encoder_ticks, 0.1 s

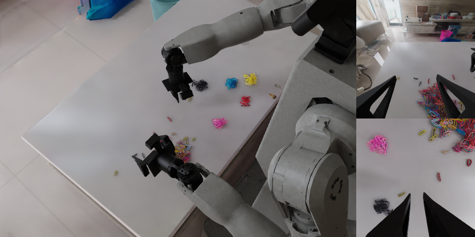R joints -62 -30 90 81 10 13 78, 527 -45 64, -28 8 -96, 44 89 -6, 26. L joints -31 4 2 -126 5 26 0, 446 237 158, 93 -2 -36, -2 -100 2, 89. Camera 21 564 1209, 34 -40 -85, -76 -65 0
1345,1702,3073,2965,2161,2198,2940,26,1698,2092,2071,616,2106,2344,2051,89

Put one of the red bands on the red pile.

1337,1765,3084,2911,2169,2256,2958,27,1699,2091,2068,615,2105,2346,2049,89
